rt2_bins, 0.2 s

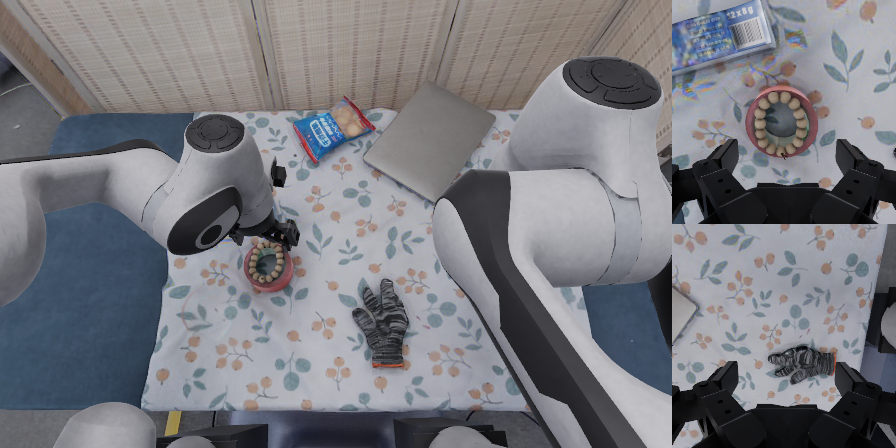R 325 -242 300, -3 1 -100, -100 -4 3, 85. L 403 106 136, -6 0 -100, -20 -98 2, 85. Camera 120 -34 868, 40 0 -92, -3 -100 -1

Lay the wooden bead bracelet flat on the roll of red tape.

0 128 128 128 128 128 128 0 128 128 127 128 128 128 1
